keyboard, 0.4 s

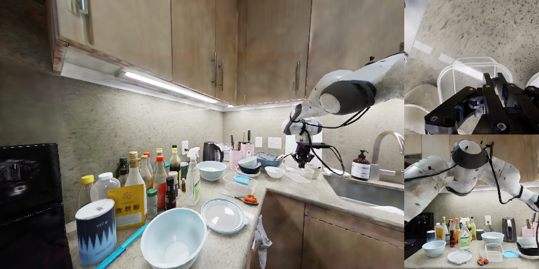R 676 274 751, 1 100 3, -99 1 15, 13. Camera 391, 0 7 100, 100 0 0

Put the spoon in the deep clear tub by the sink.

> a1 f6 w1 x13
